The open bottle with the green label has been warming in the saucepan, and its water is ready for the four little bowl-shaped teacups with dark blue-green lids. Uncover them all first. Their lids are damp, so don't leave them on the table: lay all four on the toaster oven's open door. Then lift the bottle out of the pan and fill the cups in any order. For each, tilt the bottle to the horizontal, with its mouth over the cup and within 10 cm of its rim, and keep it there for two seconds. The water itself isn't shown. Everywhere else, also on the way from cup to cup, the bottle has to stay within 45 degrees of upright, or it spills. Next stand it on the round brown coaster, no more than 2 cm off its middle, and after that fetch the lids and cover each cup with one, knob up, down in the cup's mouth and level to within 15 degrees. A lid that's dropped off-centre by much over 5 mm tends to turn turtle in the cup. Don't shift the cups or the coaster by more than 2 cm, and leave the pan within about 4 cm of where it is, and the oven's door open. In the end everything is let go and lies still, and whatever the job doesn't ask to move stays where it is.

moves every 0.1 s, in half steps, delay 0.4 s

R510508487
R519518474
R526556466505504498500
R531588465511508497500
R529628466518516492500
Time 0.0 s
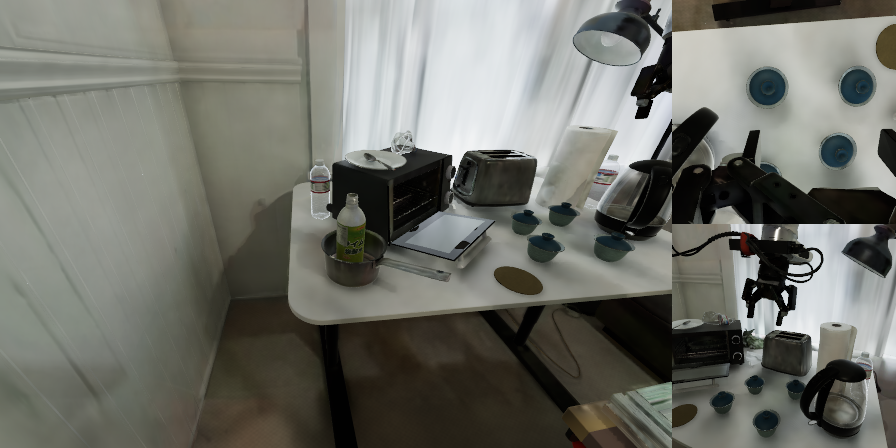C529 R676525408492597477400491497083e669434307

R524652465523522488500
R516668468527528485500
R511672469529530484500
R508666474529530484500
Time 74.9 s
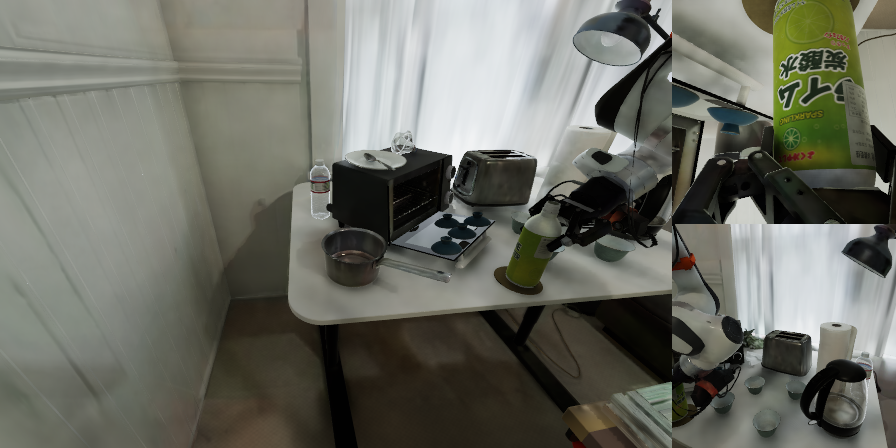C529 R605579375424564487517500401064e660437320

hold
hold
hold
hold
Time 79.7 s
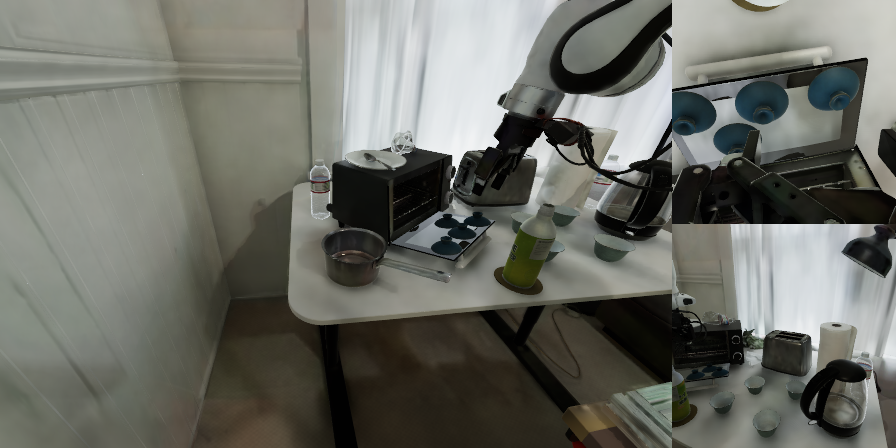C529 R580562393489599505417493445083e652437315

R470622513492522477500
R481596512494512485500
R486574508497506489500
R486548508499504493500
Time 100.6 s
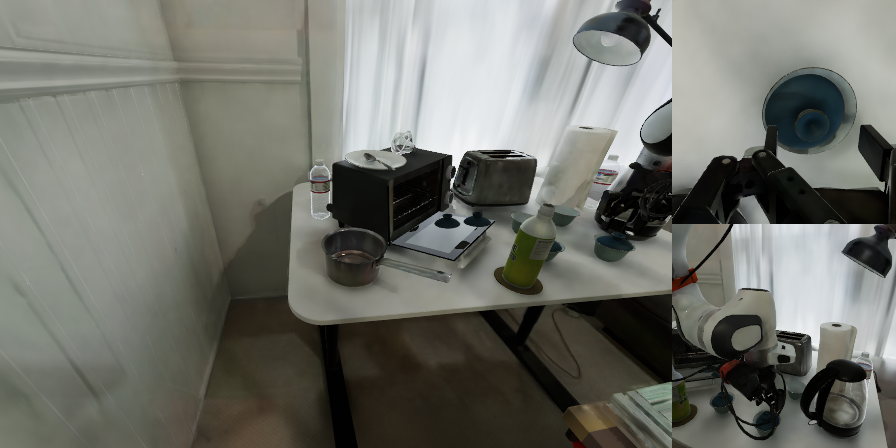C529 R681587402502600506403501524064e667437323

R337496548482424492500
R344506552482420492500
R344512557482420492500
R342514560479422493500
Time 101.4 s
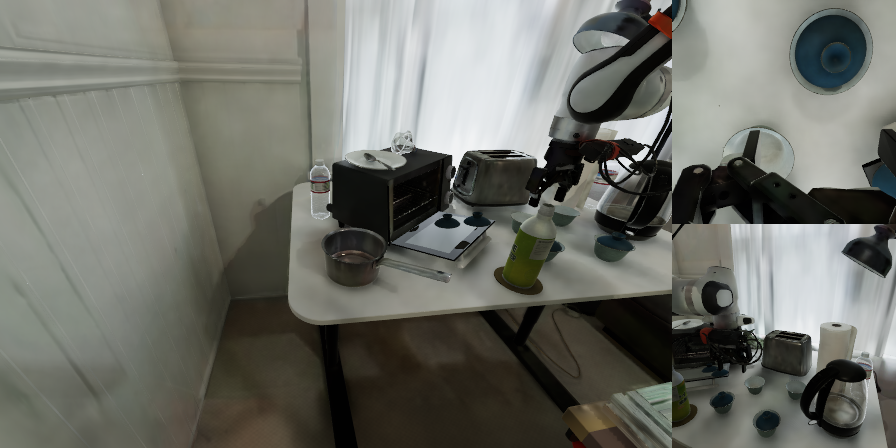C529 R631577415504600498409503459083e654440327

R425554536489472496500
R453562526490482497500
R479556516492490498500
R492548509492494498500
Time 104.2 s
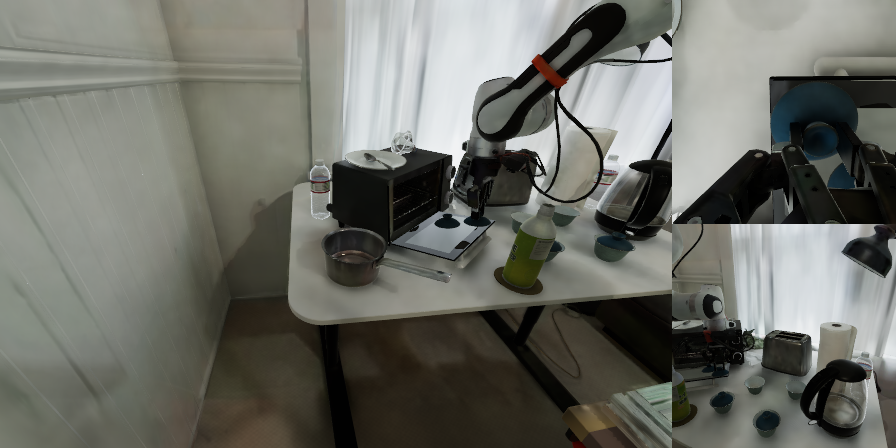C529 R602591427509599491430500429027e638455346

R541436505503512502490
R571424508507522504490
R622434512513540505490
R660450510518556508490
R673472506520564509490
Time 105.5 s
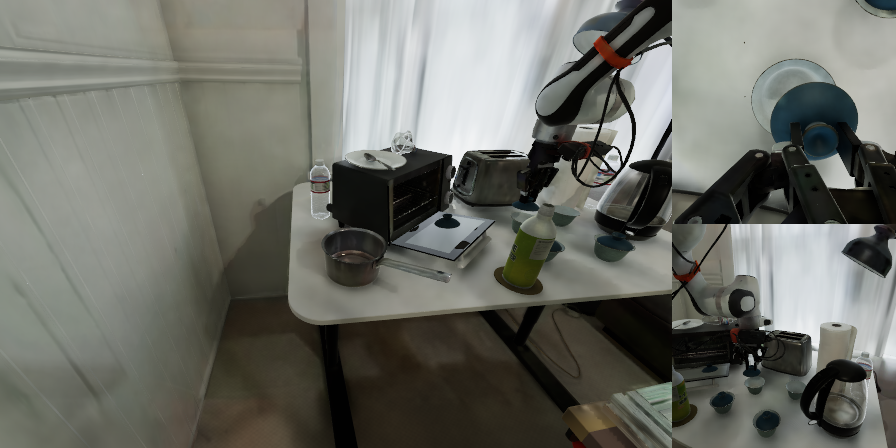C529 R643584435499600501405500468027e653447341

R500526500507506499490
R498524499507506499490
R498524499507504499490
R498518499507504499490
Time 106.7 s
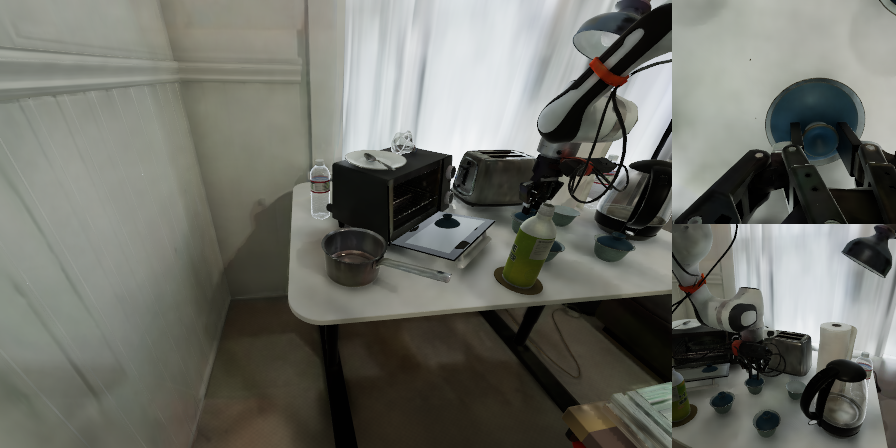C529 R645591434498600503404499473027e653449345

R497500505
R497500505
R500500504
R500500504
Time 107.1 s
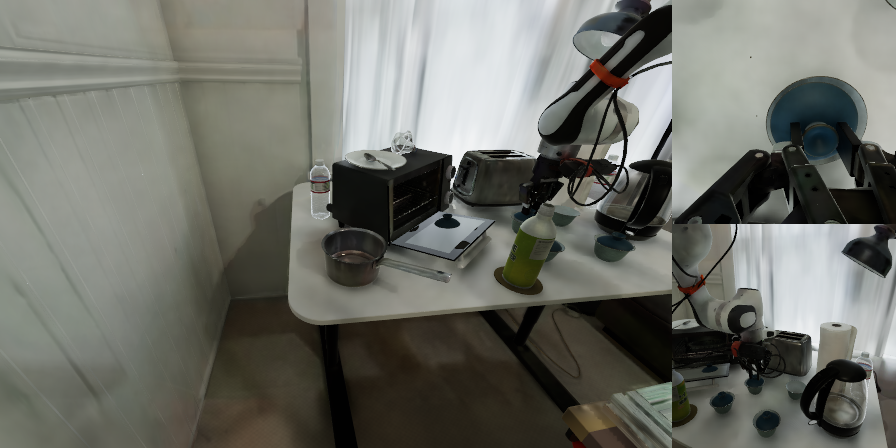C529 R645592434499600505404500473027e652449345

R500500504
R500500504
R500500504
R500500504
R500500504
R500500504
hold
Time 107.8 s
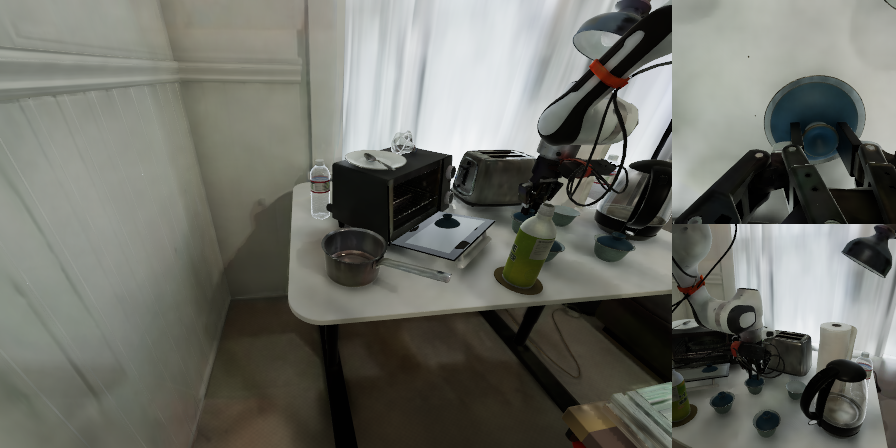C529 R645592434498600505403500474027e652449345

hold
hold
hold
hold
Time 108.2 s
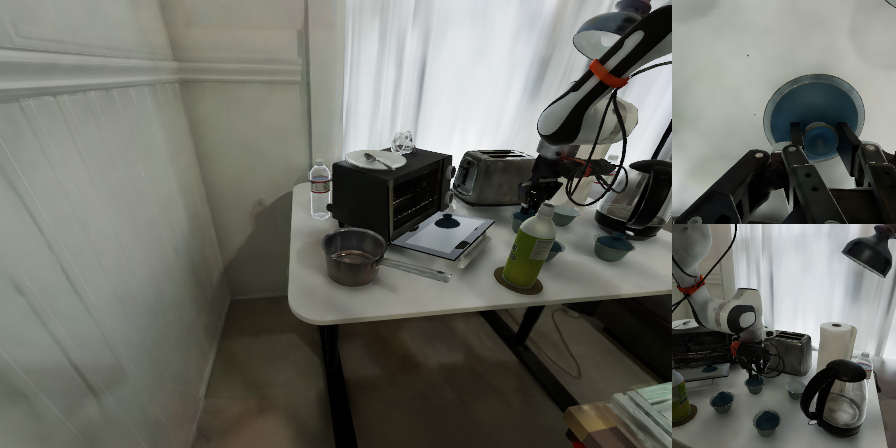C529 R644592435499600505403500474027e652449345

hold
hold
R503498499500500500540
R503498499500500500540
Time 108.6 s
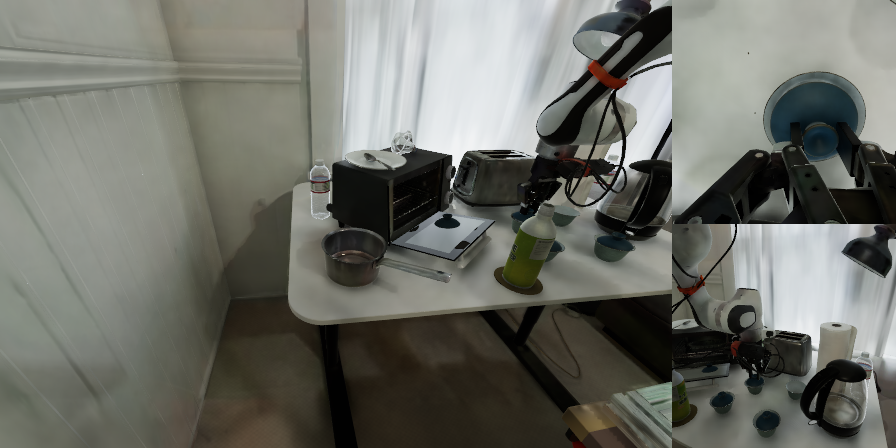C529 R644592435499600505404500474027e652450345

R497474498500500500540
R492452498500500500540
R457436492500496500540
R423426482499492502531
R374436475500486500523
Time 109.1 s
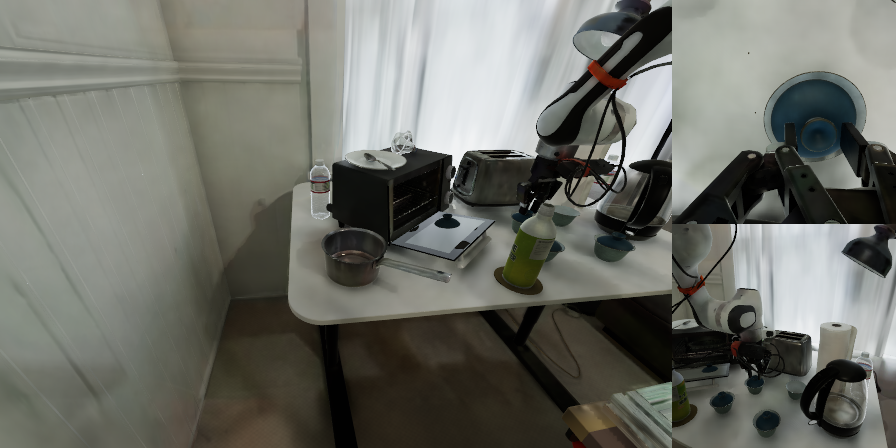C529 R645592435499600505404501474039e652449345

R340452470500480500514
R319472467499476497506
R312486467499474497500
R316498472499476497500
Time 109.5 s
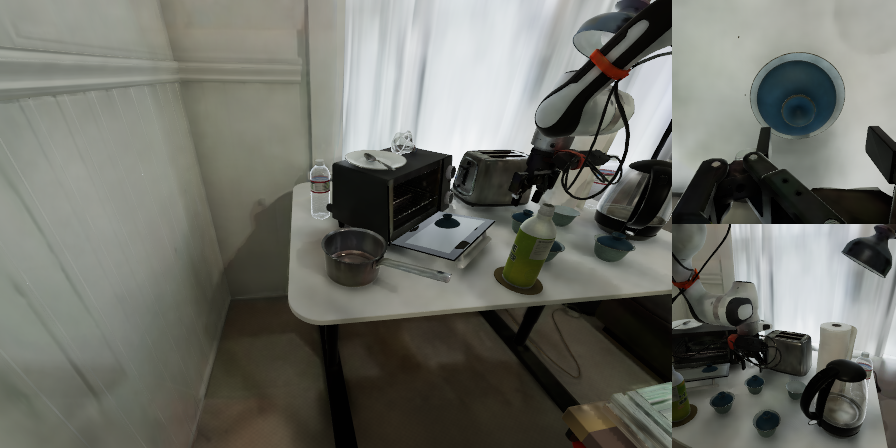C529 R636584436500600507404502470078e650448341

R324510479499478497500
R351530487498482496500
R373544493498484496500
R415560500498490496500
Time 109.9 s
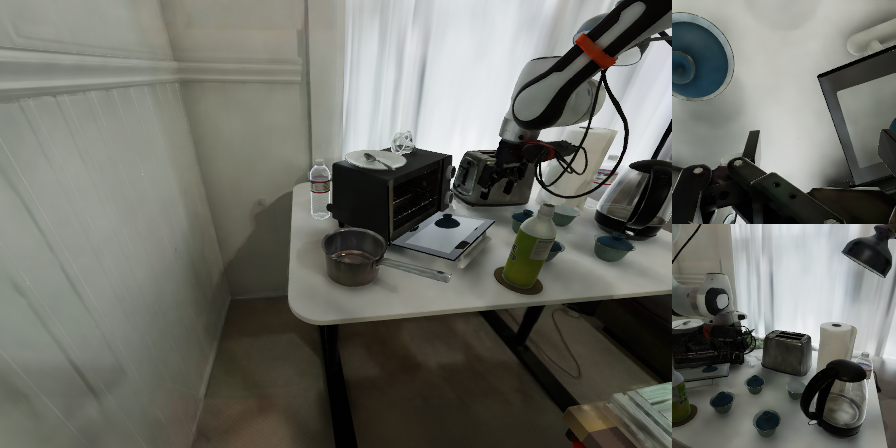C529 R611580432500600509409503460083e645447338

R445570503498494496500
R472564505
R484554507
R489534507
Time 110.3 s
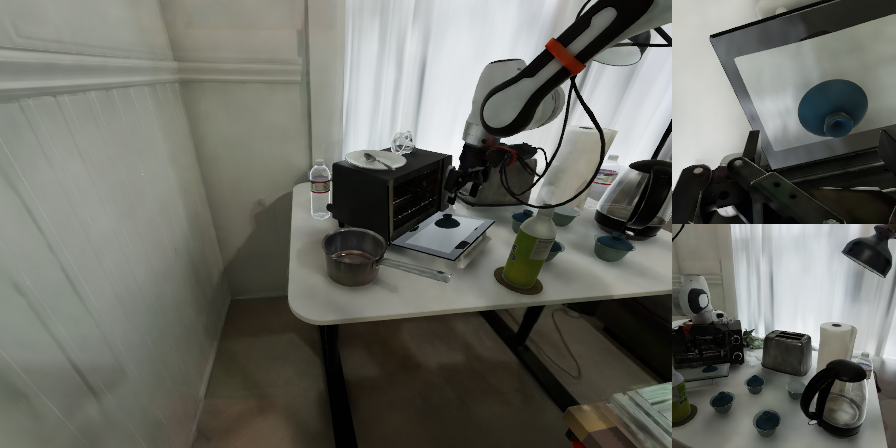C529 R587583429500600509413504451083e637451340

R492516507
R491504504
R491500504
R494500503
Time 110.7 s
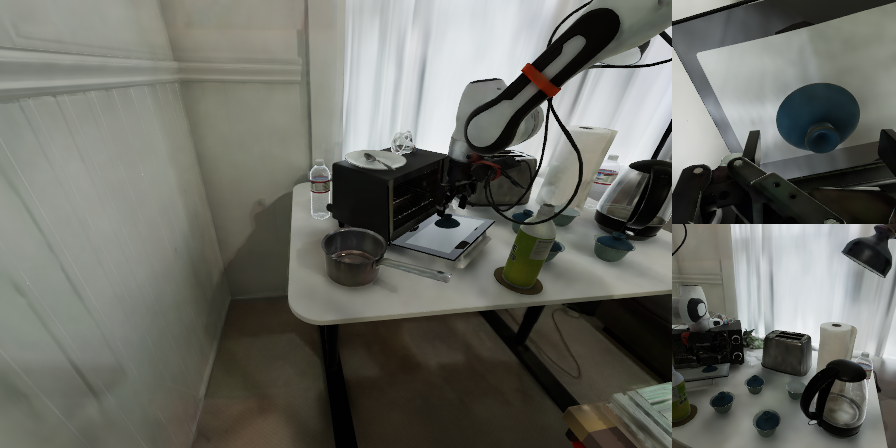C529 R583592428502600508414506449083e632456344

R495500502
R496502500
R496502500
hold
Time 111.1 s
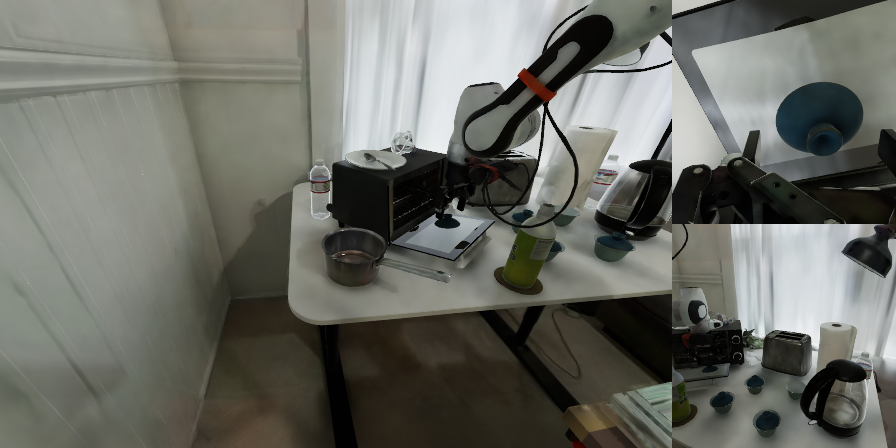C529 R583593429502600508414506449083e631457345

hold
hold
hold
hold
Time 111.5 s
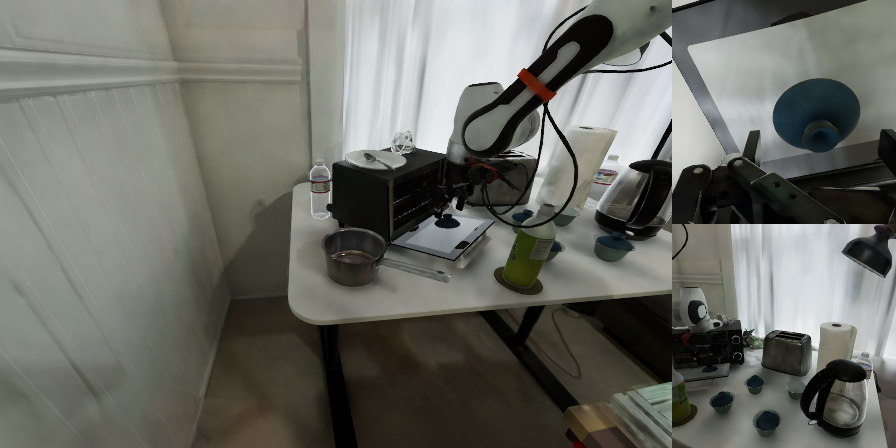C529 R582593429501600508414505449083e631457345

hold
R499500497500500500460
R500502496500500500460
R500502496500500500460
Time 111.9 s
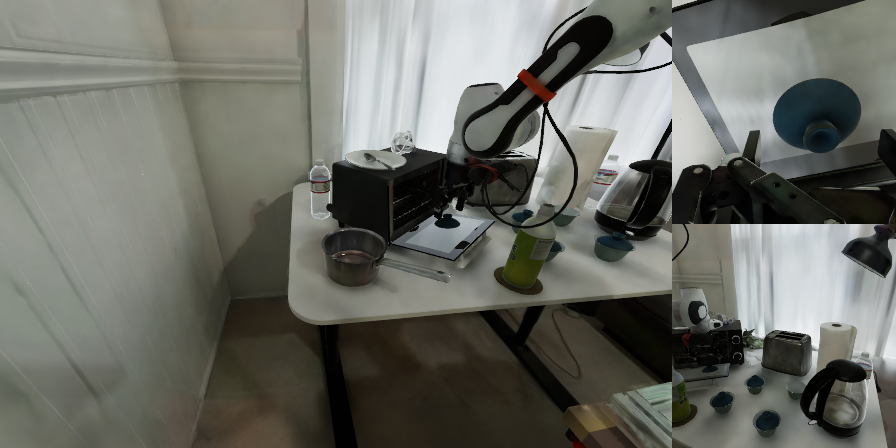C529 R582593429501600508414505449083e631458345

R502502497500500500460
R502502497500500500460
R502500497500500500460
R502500497500500500460
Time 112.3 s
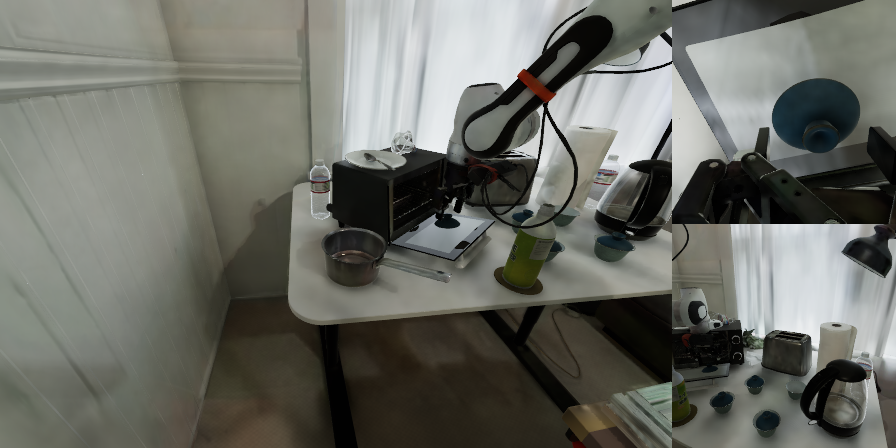C529 R582593429501600508414505449062e631458345

R502500497500500500464
R502500497500500500472
R502500497500500500472
R506474497500502500473
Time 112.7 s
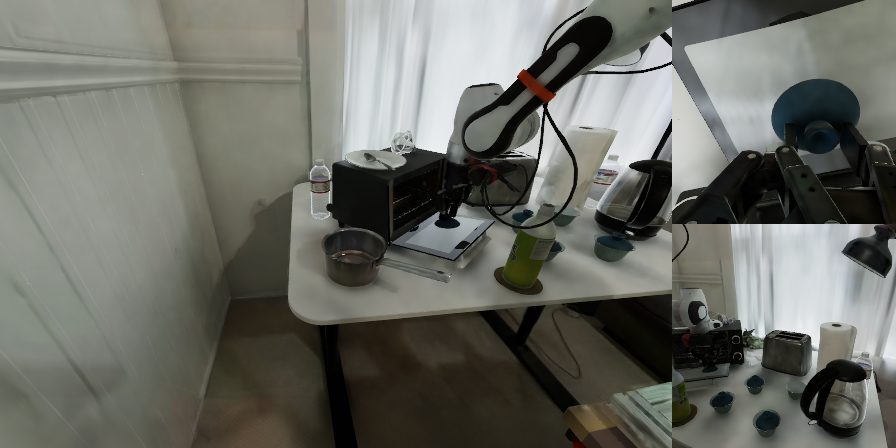C529 R582594429501600508414505449028e631458345

R511448497
R541428505502512501490
R571412508503518499490
R624420513503532499490
R664434515503542499490
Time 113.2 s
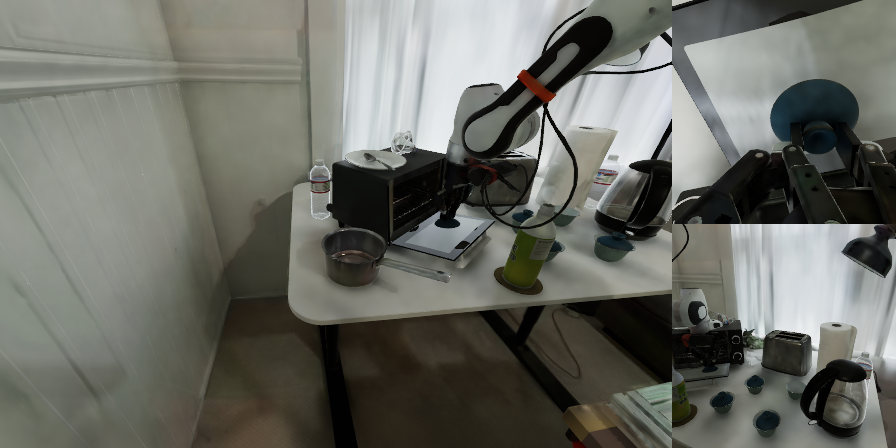C529 R582593429500600509414505449027e632457345

R689456515504552500490
R696472514506558501490
R693480517508564502490
R687484518510566503490
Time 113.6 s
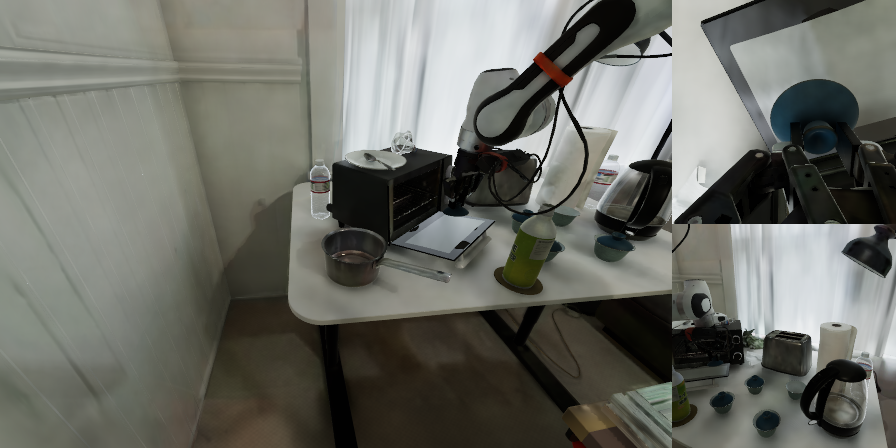C529 R594584434501599512408505461027e638452342

R681486522511566504490
R680484523511568504490
R679484525511566504490
R679484528511566504490
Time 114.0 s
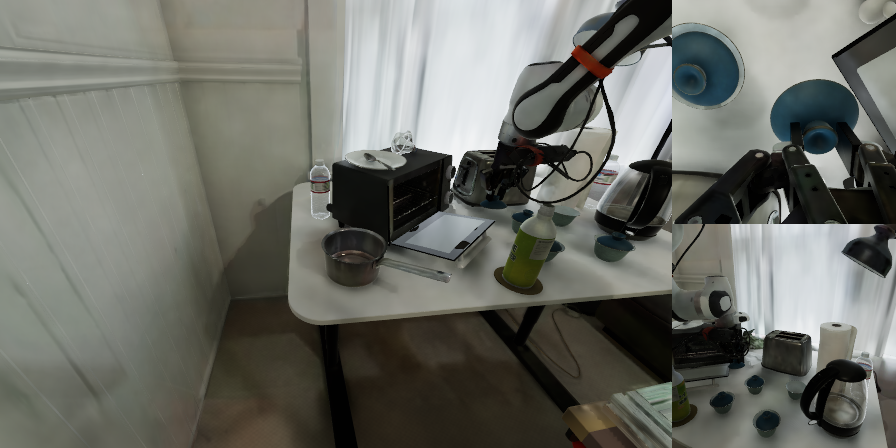C529 R625582439505599514400506493027e646448340

R674488529511560504490
R669492531510556506490
R639504530509546505490
R616514531507538504490
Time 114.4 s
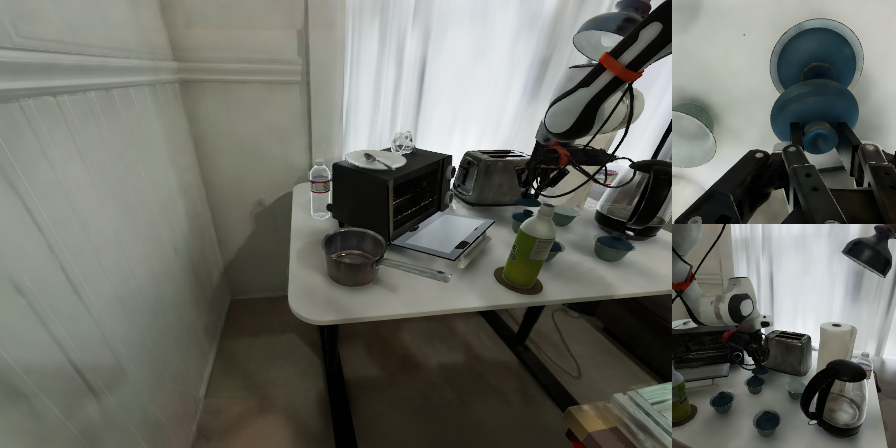C529 R650582442509598517403505523027e651447340

R577530530505526503490
R550540530503518502490
R524540527503512502490
R506536526502506501490
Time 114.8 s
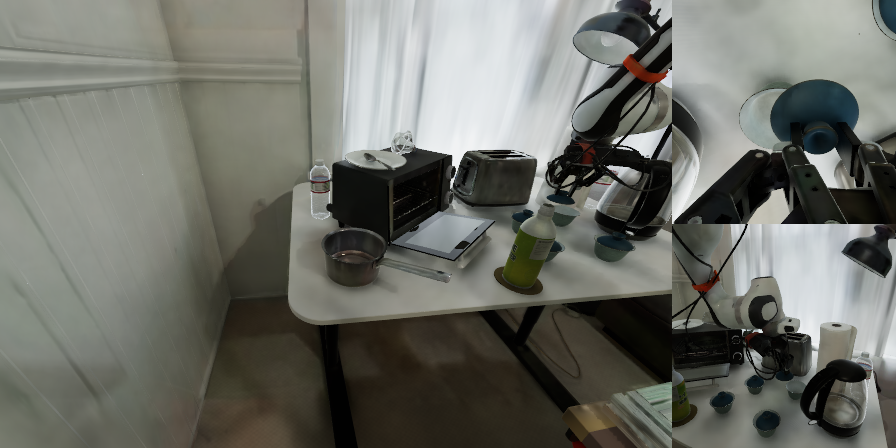C529 R678581445513597519413502550027e657447343

R498530524
R496524523
R499520522
R502518522
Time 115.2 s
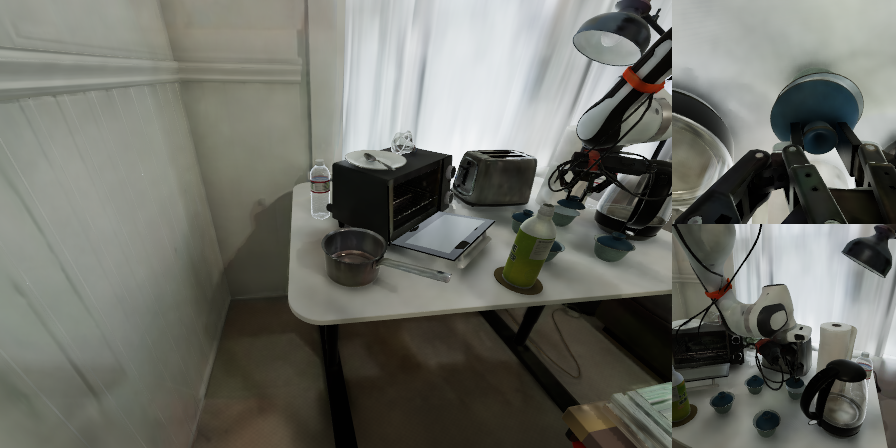C529 R685587446515597519417502556027e657450347

R502512522
R500506521
R500502521
R498500520
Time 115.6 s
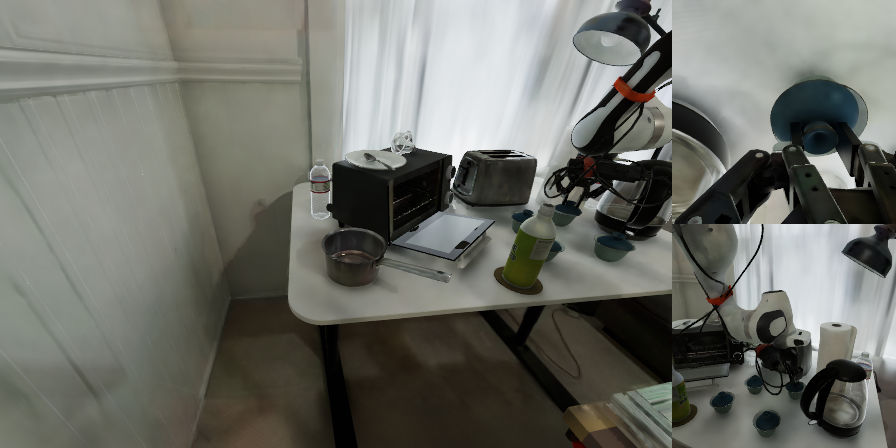C529 R684591446515597519417502556027e656452349

R498498520
R499500518
R500500516
R501502510
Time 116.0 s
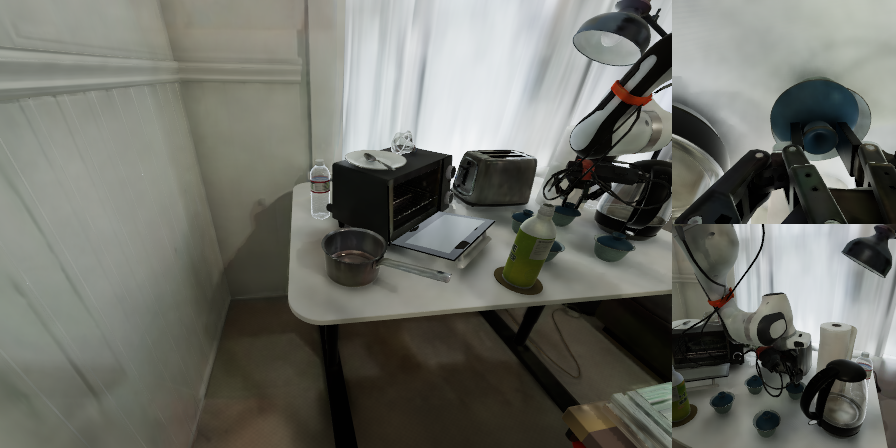C529 R684591446515597519417502556027e656453350

R502502505
hold
hold
R500498496
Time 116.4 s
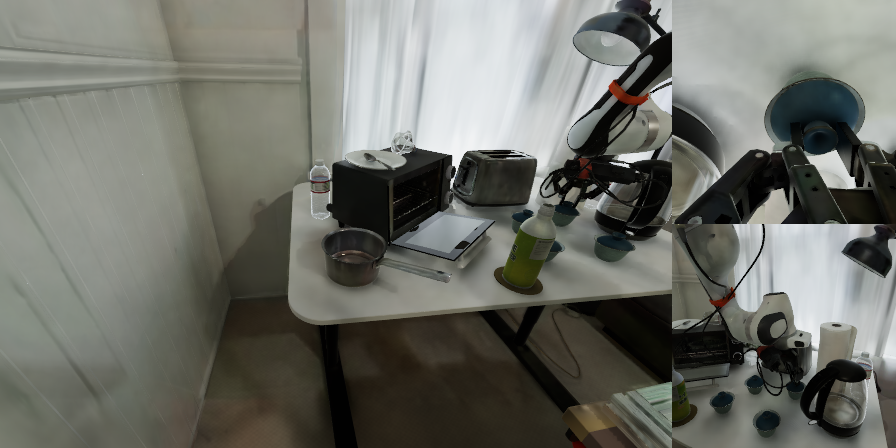C529 R684591449515597520418500558027e656454351

R498498495
R498498495
R498498495
R498498495
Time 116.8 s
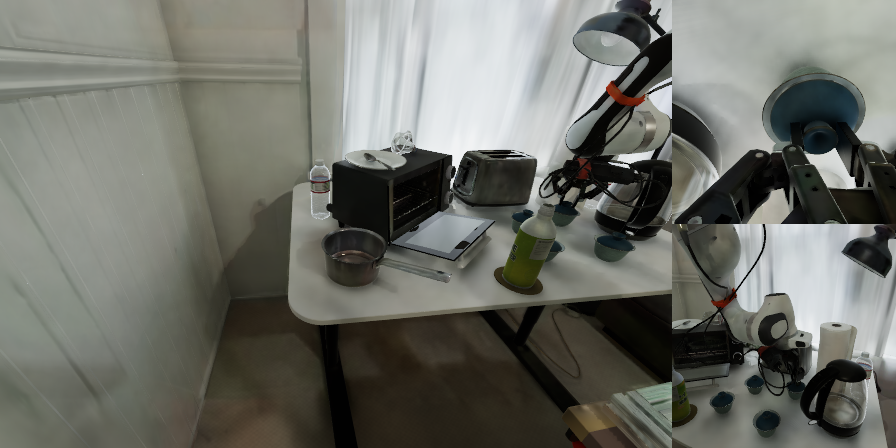C529 R685592449515597520418501557027e656454352

R498496496
R499496497
R499496497
R498496499
R498496499
R498496499
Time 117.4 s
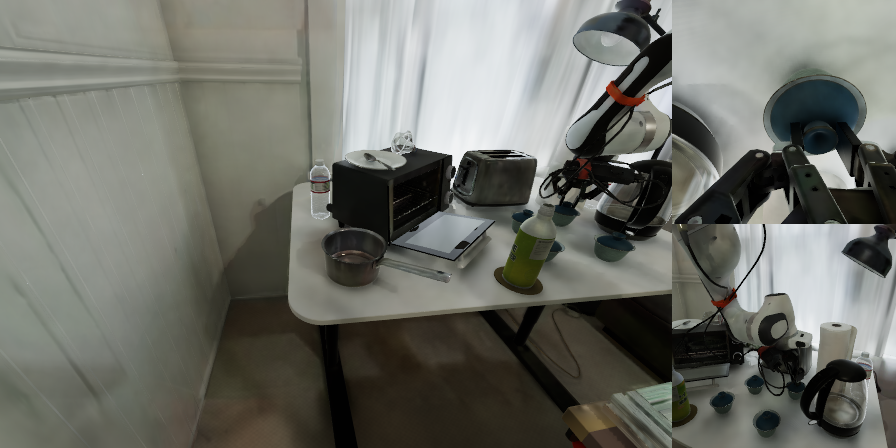C529 R684592449515597520418501557027e656454352

R498496499
R498496499
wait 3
R501500498500500500540
R501500498500500500540
R501478498500500500540
R501458498500500500540
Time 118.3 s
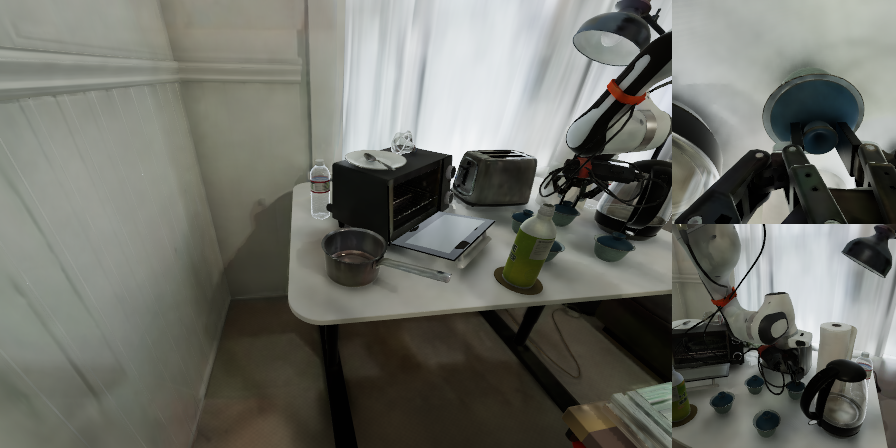C529 R684591449514597520418501557027e656454351

R501424498500500500540
R502398497500500500531
R503390495499500497523
R504394493499500497514
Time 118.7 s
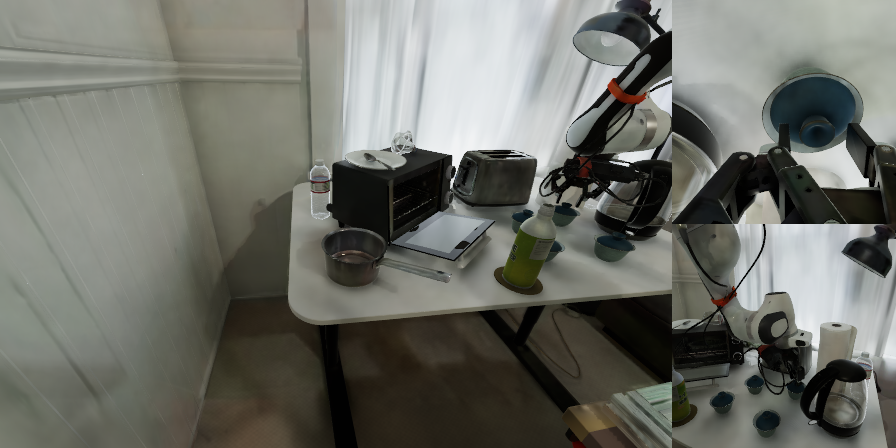C529 R684590449514597520418500557052e657452350

R505412491499502497506
R505428491
R507448492
R507462495
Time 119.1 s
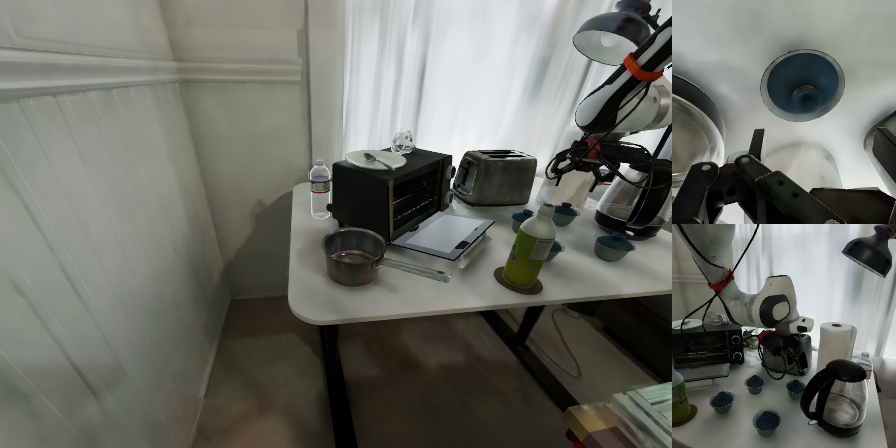C529 R684575450513597520417499556084e658447343

R506480497500504496500
R507492499500504496500
R507500499501504494500
R507502499499502493500
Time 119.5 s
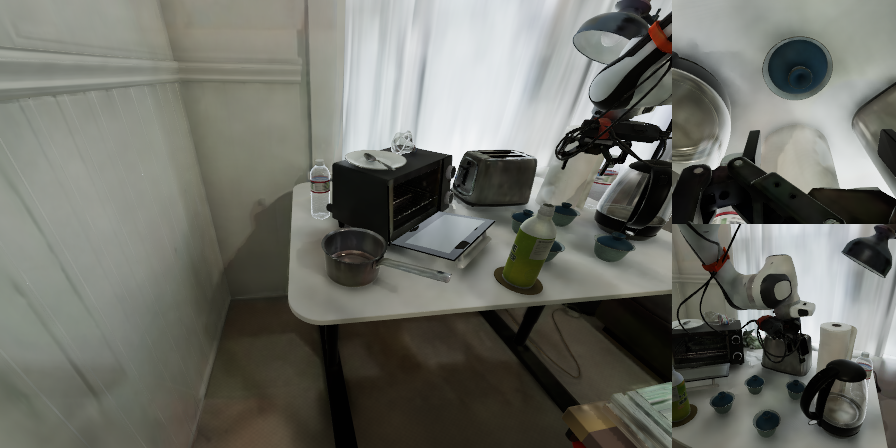C529 R684565449511597520417498556083e660443336

R507502499499502493500
R507502499500504496500
R507502499
R507504499
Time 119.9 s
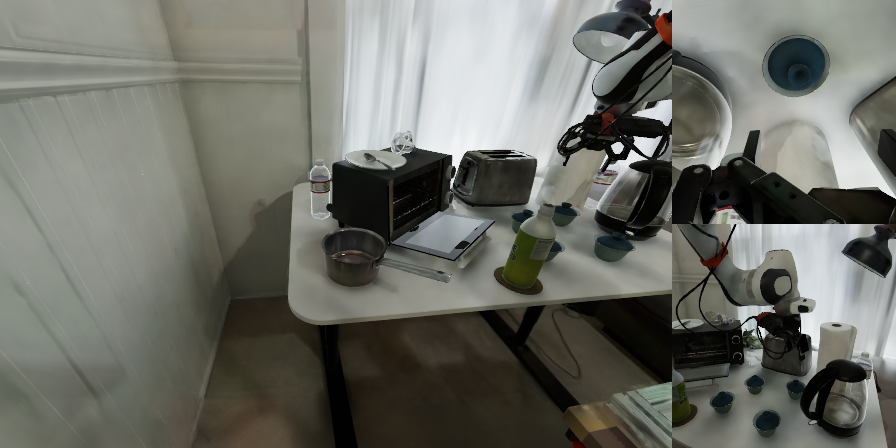C529 R683564449511597520417498556083e661442335

R504504500
R502504501
hold
hold
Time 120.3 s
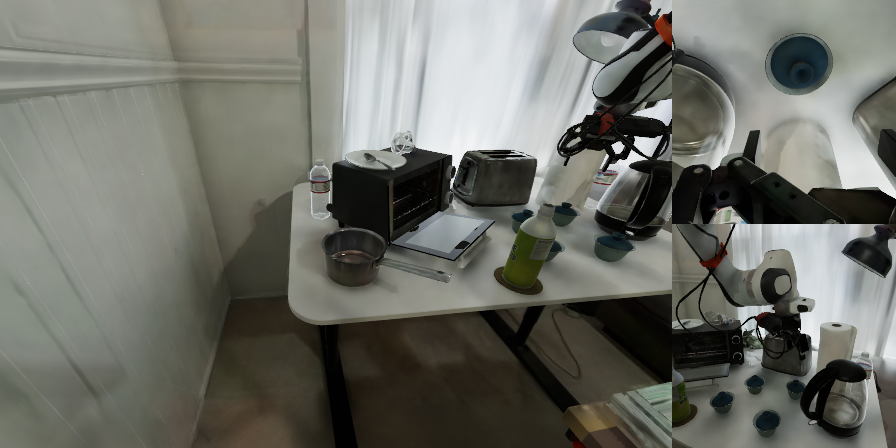C529 R684563449513597520418499557083e661442335

R501502503
R501502503
R501502503
R501502503
R501502503
R500500504
R500500504
R500500504
R500500504
R500500504
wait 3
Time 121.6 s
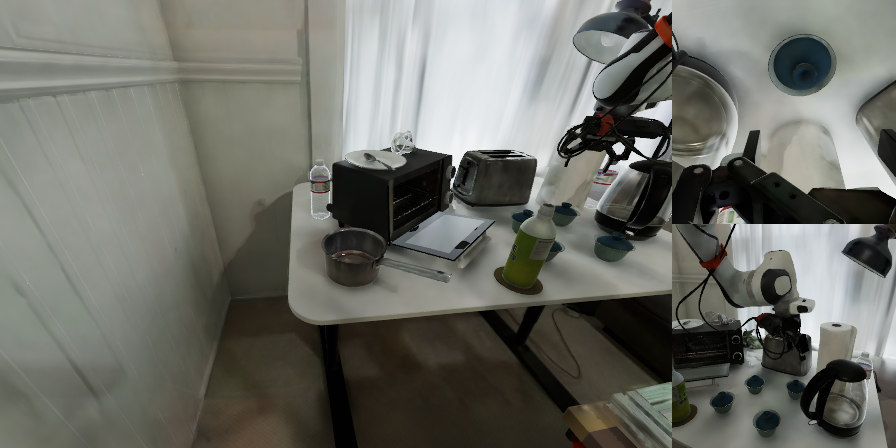C529 R684564448514597519418500557083e660442335

hold
hold
hold
hold
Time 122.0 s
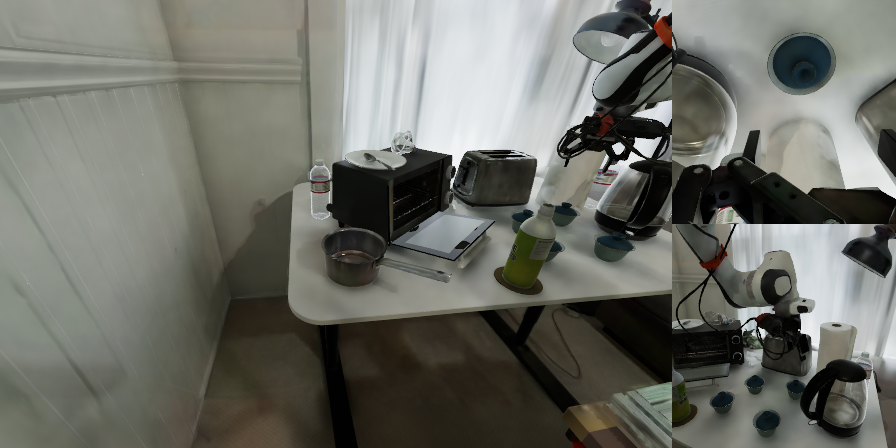C529 R684564449514597520418500557083e660442335

hold
hold
hold
hold
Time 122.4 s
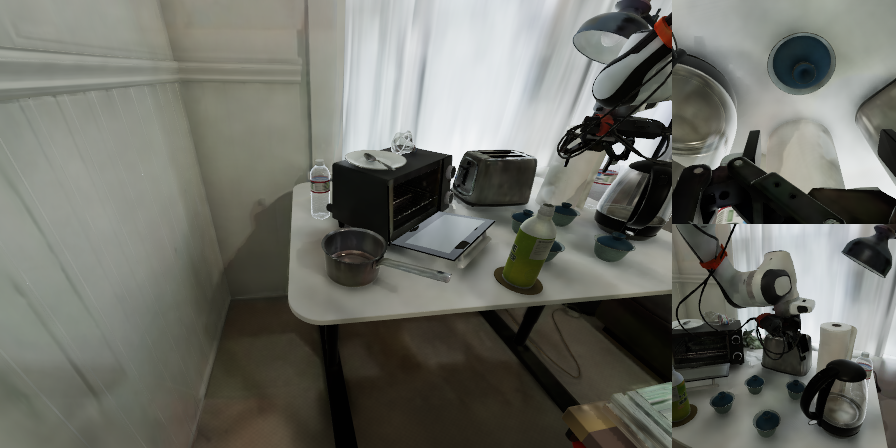C529 R684564449514597520418500557083e660442335

hold
hold
hold
hold
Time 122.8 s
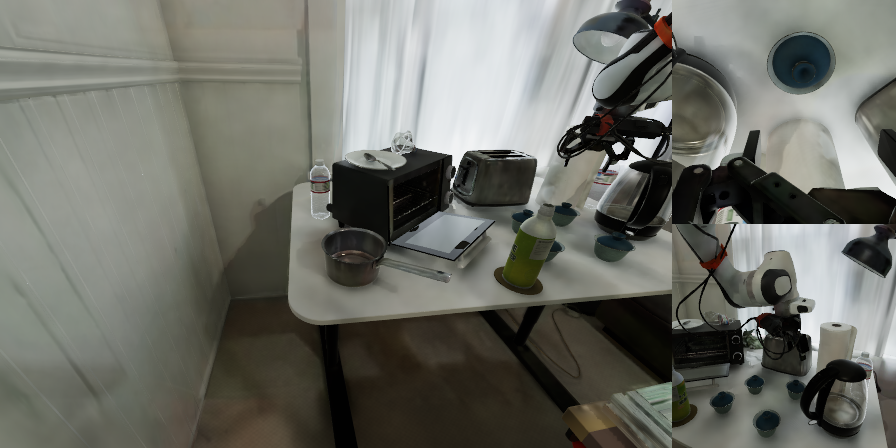C529 R684564449514597520418500557083e660443335

done
